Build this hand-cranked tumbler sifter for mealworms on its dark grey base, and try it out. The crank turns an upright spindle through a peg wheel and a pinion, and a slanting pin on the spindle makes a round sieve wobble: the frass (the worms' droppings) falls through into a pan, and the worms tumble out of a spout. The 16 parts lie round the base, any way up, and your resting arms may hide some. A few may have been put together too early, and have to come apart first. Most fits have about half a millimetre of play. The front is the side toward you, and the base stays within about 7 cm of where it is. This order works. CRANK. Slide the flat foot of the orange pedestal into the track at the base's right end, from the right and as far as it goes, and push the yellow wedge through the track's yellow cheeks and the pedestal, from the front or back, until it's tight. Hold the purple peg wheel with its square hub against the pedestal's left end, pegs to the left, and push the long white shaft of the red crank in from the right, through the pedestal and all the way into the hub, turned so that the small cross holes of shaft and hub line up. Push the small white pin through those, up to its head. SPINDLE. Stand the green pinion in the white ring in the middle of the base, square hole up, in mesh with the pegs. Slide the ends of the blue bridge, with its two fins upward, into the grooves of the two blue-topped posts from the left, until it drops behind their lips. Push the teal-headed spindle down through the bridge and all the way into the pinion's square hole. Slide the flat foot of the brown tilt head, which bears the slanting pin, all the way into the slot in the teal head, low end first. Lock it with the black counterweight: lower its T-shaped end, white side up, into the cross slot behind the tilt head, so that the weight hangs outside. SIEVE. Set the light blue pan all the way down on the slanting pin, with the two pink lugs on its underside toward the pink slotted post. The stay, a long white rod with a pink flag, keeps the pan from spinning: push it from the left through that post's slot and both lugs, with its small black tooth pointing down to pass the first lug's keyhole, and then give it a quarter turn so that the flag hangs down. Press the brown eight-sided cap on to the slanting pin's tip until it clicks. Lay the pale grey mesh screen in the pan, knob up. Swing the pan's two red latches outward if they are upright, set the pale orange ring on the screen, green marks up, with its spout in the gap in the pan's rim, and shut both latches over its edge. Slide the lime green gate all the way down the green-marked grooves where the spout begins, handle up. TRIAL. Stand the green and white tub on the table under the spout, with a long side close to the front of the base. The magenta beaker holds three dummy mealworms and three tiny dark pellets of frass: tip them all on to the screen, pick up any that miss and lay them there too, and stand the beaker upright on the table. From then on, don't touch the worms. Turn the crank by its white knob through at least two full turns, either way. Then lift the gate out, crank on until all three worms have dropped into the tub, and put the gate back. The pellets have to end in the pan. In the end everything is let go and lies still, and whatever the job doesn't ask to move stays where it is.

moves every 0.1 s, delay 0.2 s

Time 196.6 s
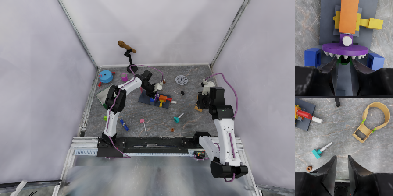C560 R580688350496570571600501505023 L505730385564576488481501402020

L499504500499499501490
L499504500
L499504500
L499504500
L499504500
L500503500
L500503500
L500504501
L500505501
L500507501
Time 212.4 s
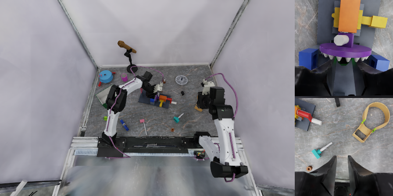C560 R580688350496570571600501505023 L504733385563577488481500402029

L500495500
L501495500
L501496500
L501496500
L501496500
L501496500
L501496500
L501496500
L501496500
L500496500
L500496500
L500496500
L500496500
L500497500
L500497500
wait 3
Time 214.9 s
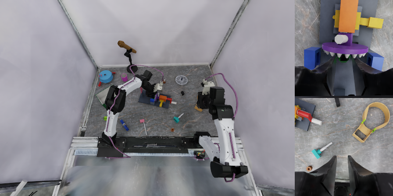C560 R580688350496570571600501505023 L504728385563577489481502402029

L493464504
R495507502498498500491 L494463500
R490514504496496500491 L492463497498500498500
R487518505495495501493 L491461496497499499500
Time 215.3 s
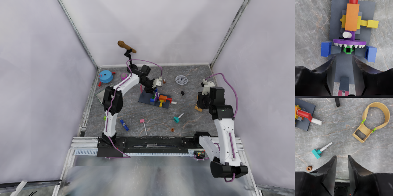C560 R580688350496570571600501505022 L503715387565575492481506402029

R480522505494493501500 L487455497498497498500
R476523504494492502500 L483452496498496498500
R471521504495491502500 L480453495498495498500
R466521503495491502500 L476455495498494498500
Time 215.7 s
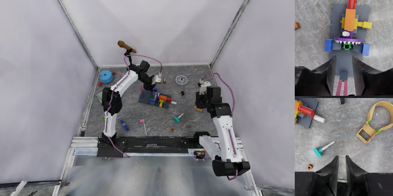C560 R576692351491573568599502512015 L501704386566575492481506402029

R461521502494491502500 L472458495497492498500
R458522501493490502500 L469460494497492498500
R472517501495495502500 L477472497497494498500
R471512501496496502500 L476475497497493498500
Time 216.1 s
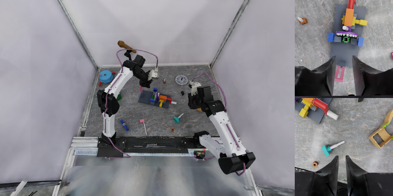C560 R564698352481577561597504525015 L495691385567574496487507401029

R467508500497495501500 L474477497497492498500
R457505499497492502500 L469474497497491498500
R464503501498494502500 L473475500498492498500
R466500502498496501500 L471474500500491497500
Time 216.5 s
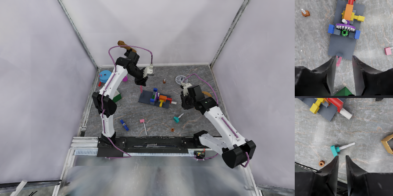C560 R554703352475580554594507534015 L488683384567574500494505400029

R462495501499496501500 L470476498499490497500
R454495499499494501500 L465478497499489498500
R463496500499496501500 L470483499498490498500
R465498498498497500500 L469487499498490498500
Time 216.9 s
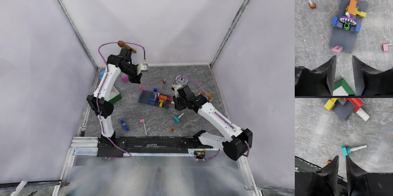C560 R542706351471584547590508542015 L479674384568573507503507400029

R463497496497498499500 L467490500497489498500
R455497493497496499500 L461490500497487498500
R466498493497497499500 L469493500497489498500
R469499493497498498500 L469494498498489498500
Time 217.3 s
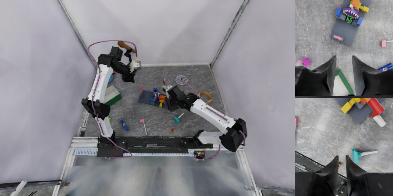C560 R530707350469586541587509548015 L469669383567573514514507401029

R467497493498499498500 L469495498498489498500
R458497491498498498500 L462495498498487497500
R467499490498498498500 L467496501499488498500
R470501490497499497500 L467498499499488497500
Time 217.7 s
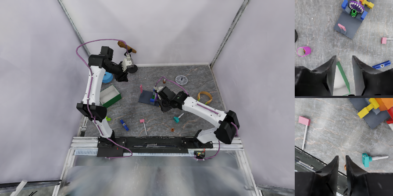C560 R518708348468588536585509553015 L459665382566572523525508404029

R469500491498500496500 L469500497498488497500
R460499489498499496500 L463500496498486497500
R468501489498499496500 L468500500498488498500
R472504488498500495500 L469501497498488498500
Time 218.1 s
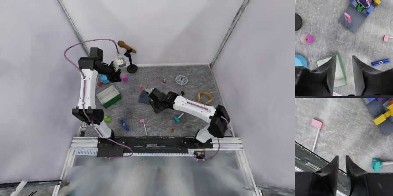C560 R506709346468589533582509556015 L448662380563571533538509408029

R472504488498501495500 L470504494497487497500
R464503486499500495500 L464506491496485497500
R471503486499500496500 L468505494497487497500
R474506485499501495500 L470505494498487497500
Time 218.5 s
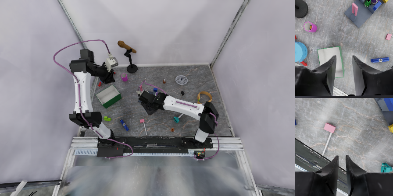C560 R494711343469590530581508558015 L438660377558570541550509414029

R475507485499501494500 L472508492497487497500
R467507485499501494500 L468510489496485496500
R474508486499501495500 L472507494498488497500
R477512484499501494500 L473508494498488497500
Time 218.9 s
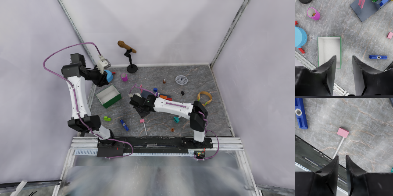C560 R482713340471591528580507560015 L429660372552570548562508422029

R478512483500502494500 L473510493498487496500
R470512482501501494500 L468513490498485496500
R477511484501501495500 L473510494499487497500
R480515483500501493500 L475509494500488497500
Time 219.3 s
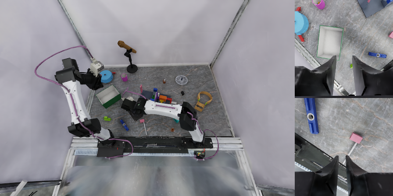C560 R472717336473592526579506561015 L421661367546570554572506431029

R483517484500502493500 L474510493500487497500
R476517484501503494500 L470514490499484496500
R477522480501502493500 L464517486500480497500
R481525478501502492500 L464518484501479497500
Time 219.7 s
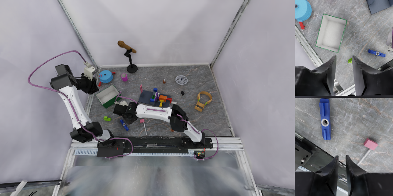C560 R461723332474593526579505561015 L414662362539570560581505442029

R490518484501503493500 L470515489501483497500
R497513489501503494500 L470516489502483498500
R502507493502503494500 L471517492502484498500
R502502496502503496500 L473519492502485497500
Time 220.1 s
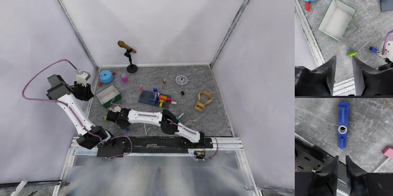C560 R452731326477594525579503562015 L405666354526570567592504460029

R503499498502503497500 L474516493502487498500
R507497498502502496500 L478514497502489498500
R508494500502502497500 L480515498502491498500
R507493501502502497500 L482513500502492498500
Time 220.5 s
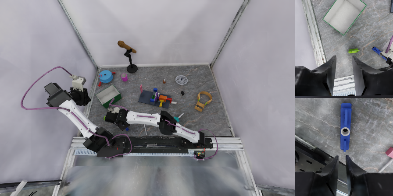C560 R451732325478594526580502560015 L400670349516569571597504475029

R507495500502502497500 L484512501502494498500
R507495500502502497500 L485510502502495498500
R507496500502502497500 L485511502501495498500
R507497500502501497500 L486509503501496498500
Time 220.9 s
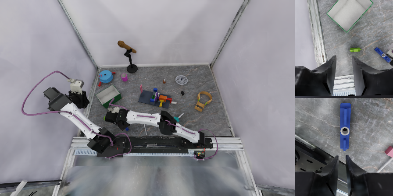C560 R451731326478594526580502560015 L398673346511568573598504482029

R507497500502501497500 L488511504499497497500
R506497499 L490512504497498497500
R504497499 L490512505497498496500
R502497498 L490512505497498497500
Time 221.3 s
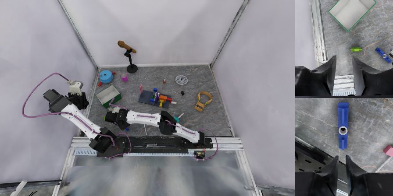C560 R452731326480594527581500559015 L397674345509568573599504485029

R500498498 L489512504497498497500
R499499498 L489511504497498497500
L489511504497499498500
L489511504497499498500
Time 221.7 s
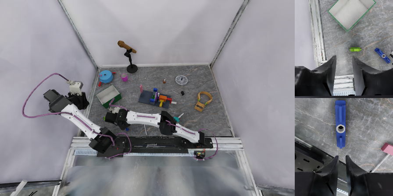C560 R453730326481594528581499559015 L397674345509568573599502486029

L490510504498499498500
L492506503
L495502501
L497499500
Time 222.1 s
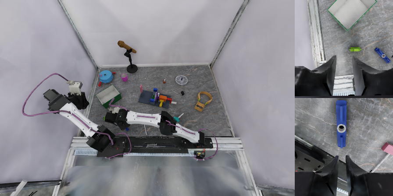C560 R453730326481594528581499559015 L395677346511569571599499486029

L498499499
hold
hold
hold
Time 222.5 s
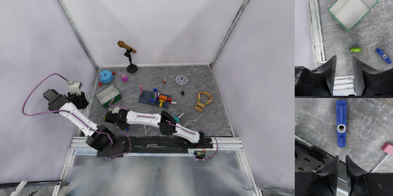C560 R453730326481594528581499559015 L394677347510569572599500486029

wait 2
R500510503498500500500
R500518505497499499500
R499526507
R499532505497498498500
R501534507498498498500
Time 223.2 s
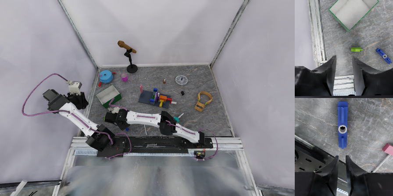C560 R452730326480594528581500559015 L394677346510569572599500487029

R502528507498498498500
R501522506
R500518506
R501519505
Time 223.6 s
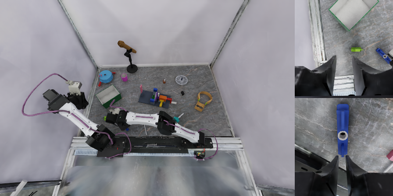C560 R451737326480594527581500559015 L394677346510569572599500487029

R503519505498499498500
R503514504499500498500
R502508503500500498500
R503505502
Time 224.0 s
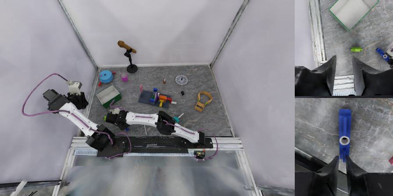C560 R450738327479594527581501559015 L394677346510569572599500486029

R502503502
R502502503
R502502503
R502502503
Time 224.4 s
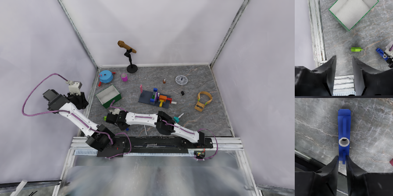C560 R450740328480594527581500559015 L394677346510569571599500486029

R502502503
R502502503
R502501502
R502501502
R502501502
R502501502
R502501502
R502501502
R502501501
R501501501
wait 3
R500501500500500500486
R500501500500500500486
R500501499500500500493
hold
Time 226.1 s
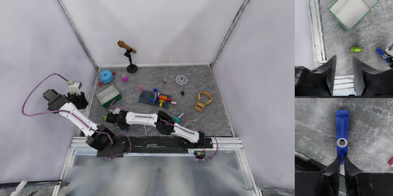C560 R451740328480594527581500559006 L394677346510569572599500486029

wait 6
R499493499
R499485499500501501496
R502472500500503502496
R504460501500505503496
R516453506500508502496
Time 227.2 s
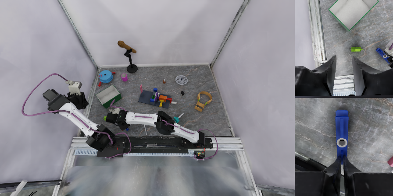C560 R451739328481594527581499559005 L394677346510569572599500486029

R526447511501512501496
R538441522501517501496
R547434531502521503496
R537443526502517504496
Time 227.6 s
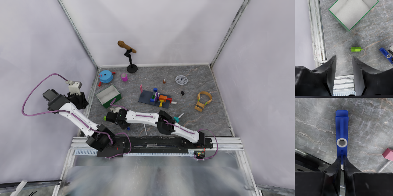C560 R455735329485595527583497555005 L394677346510569572599500486029

R534452527502517504496
R529462525502516503496
R534470525501518501496
R528473517500514501496
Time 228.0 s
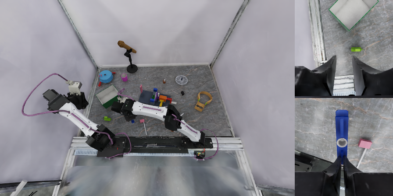C560 R465723338489595531591498540005 L394677346510569572599500486029

R530470523501515502496
R530467528502516504496
R533467532502518503496
R527469524502515503496
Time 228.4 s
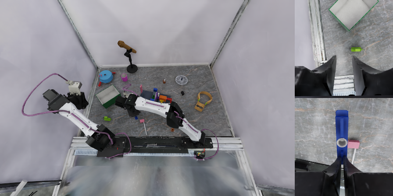C560 R473721344495595530596496528005 L394677346510569572599500486029

R524472527503516503496
R520473529503516504496
R520472536504518505496
R514472529504514505496
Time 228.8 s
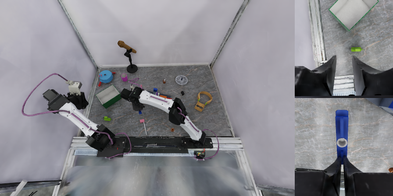C560 R481719353500595531599495514005 L394677346510569572599500486029

R515477534504515504496
R517485534503516502496
R519492539502517501496
R515496528501513500496
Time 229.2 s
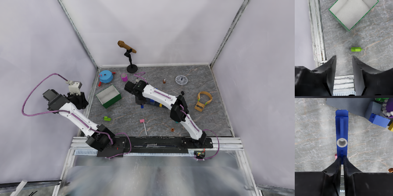C560 R485715363501594533600499499005 L394677346510569572599500486029

R518501530501514499496
R517502530501514500496
R515500532502514501497
R513502531502513502496
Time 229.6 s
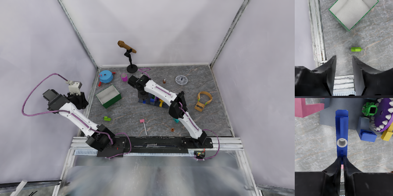C560 R490717373506594533599499486005 L394677346510569572599500486029

R513503529502512501496
R510502523503510502496
R505498515503507502496
R507497508502505501496
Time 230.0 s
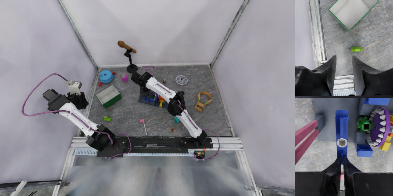C560 R493721381509594532597500476005 L394677346510569572599500486029

R508498505502505500496
R510499504502504500496
R511497503502504500496
R509491503503502501496
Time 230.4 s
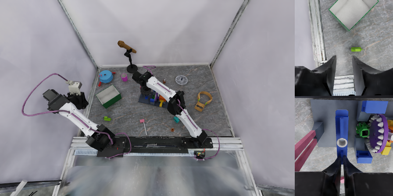C560 R495723383510594531596499472005 L394677346510569572599500486029

R504483503504502504496
R501480503504501505496
R499478502503500505496
R499476502503500505496
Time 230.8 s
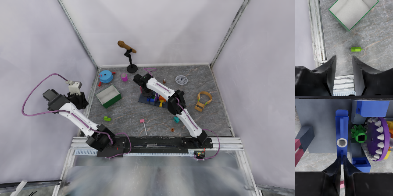C560 R497730383514595528596494471005 L394677346510569571599500486029

R499476501503500505496
R499475501503500505496
R499475501503500504496
R500475500503500504496
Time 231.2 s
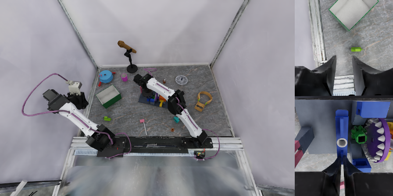C560 R497730383514595528596495471005 L394677346510569571599500486029

R500475500503500504496
R500476500503500504496
R500480500502500503496
R501489499
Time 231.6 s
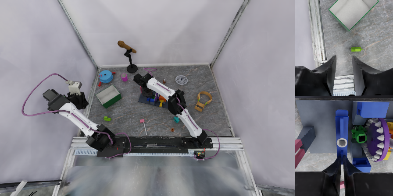C560 R497728383512595530596497471005 L394677346510569571599500486029

R501501499
R501507499
R500506499
R499506501
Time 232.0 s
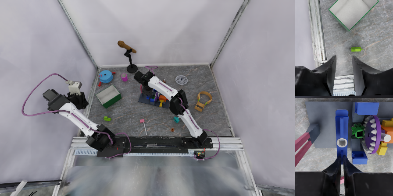C560 R497722383510594532596500471005 L394677346510569571599500486029

R498506501
R498506501
R499507501
R500508500
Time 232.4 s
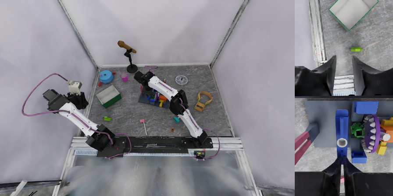C560 R497722383510594532596500471005 L394677346510569571599500486029

R500507500
R500504500
hold
hold
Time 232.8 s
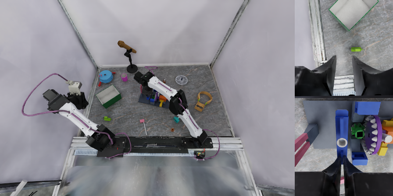C560 R497724383511595530596499471005 L394677346510569571599500486029

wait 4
R502499500
R505500499
R506500499500499500496
R509498498
R508490500
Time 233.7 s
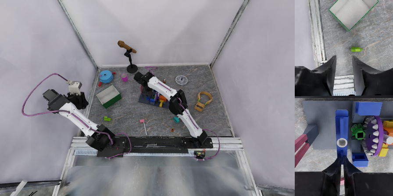C560 R497726383511595530596498471005 L394677346510569572599500486029

R506486501503500503496
R503484500503501504496
R500484500503501504496
R499485500503501503496
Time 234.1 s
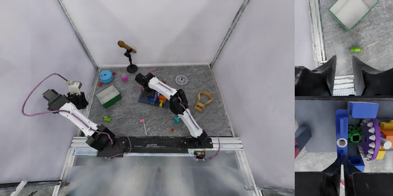C560 R500728383513595528596495472005 L394677346510569572599500486029

R500487499502501503496
R500488499502501503496
R500489499
R500491500
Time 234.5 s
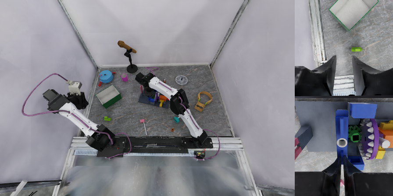C560 R500727383512595530596497472005 L394677346510569572599500486029

R500495501
R500502500
R501505499
R501505499
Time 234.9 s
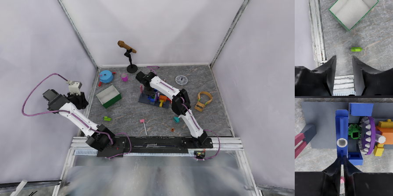C560 R499723383509594532596500472005 L394677346510569571599500486029

R501504500
hold
hold
hold
